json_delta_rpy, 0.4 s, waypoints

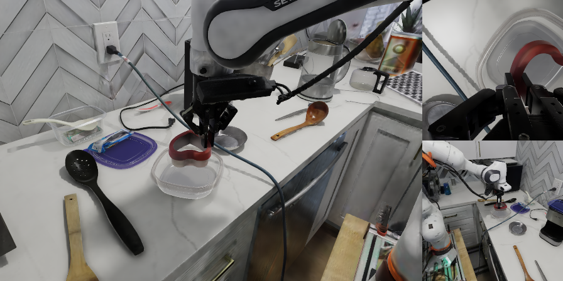R 472 55 120, 0 0 -100, 51 86 0, 12. Camera 159 509 468, 47 -70 -53, -81 -58 6

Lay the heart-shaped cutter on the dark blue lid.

{"arm": {"position": {"x": 150.8, "y": 22.6, "z": -4.0}, "rotation": {"roll": 0.1, "pitch": 0.2, "yaw": -24.8}, "grip": 0.00}}
